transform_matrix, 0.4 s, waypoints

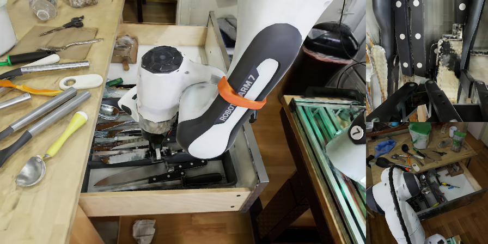R 547 -24 60, 8 -13 -99, -23 96 -15, 38. Camera 496 359 630, -4 -66 -75, -100 -1 6
matrix: -0.970 -0.226 0.084 0.547 -0.236 0.963 -0.131 -0.024 -0.051 -0.146 -0.988 0.060; gripper: 0.038

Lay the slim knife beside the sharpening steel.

matrix: -0.971 -0.223 0.084 0.548 -0.232 0.965 -0.124 -0.023 -0.054 -0.140 -0.989 0.058
